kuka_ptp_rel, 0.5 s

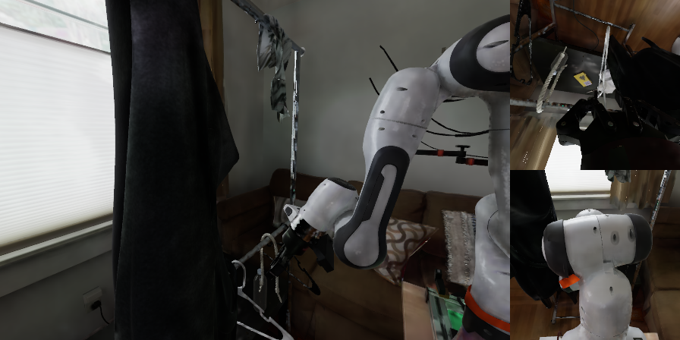R joints 3 8 7 -159 -4 198 -1, 495 102 418, 50 12 -86, -24 97 0, 42. Camera 219 591 840, 57 -80 -19, -82 -58 1

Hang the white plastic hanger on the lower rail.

PTP_REL {A1 1.48, A2 0.09, A3 -0.71, A4 -0.03, A5 2.04, A6 0.14, A7 -1.16}
GRIP(42.3)
